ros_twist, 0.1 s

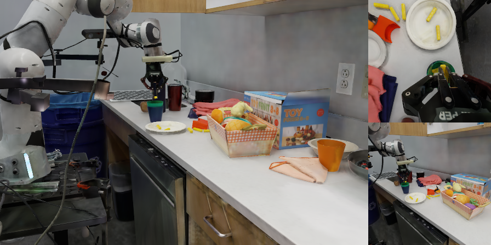R 539 389 132, -2 -18 -98, -98 18 -1, 11. Camera 90 -1118 372, 36 91 -23, 93 -37 0

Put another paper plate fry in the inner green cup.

twist: {linear: {x: 0.006, y: 0.009, z: 0.000}, angular: {x: 0.00, y: 0.00, z: 0.00}}
gripper: {position: 0.000}
